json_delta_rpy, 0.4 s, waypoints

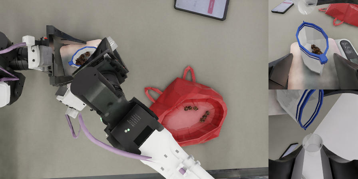R 412 18 137, 67 27 -69, 48 56 68, 34. L 396 87 55, 6 -100 -3, -100 -6 1, 89. Camera 302 0 706, 2 -9 -100, 2 -100 9

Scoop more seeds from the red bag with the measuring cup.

{"right": {"position": {"x": -2.4, "y": -16.4, "z": -1.3}, "rotation": {"roll": 20.4, "pitch": 16.8, "yaw": 2.9}, "grip": 0.27}, "left": {"position": {"x": -0.1, "y": -0.7, "z": 3.3}, "rotation": {"roll": 2.9, "pitch": -0.1, "yaw": 1.1}}}
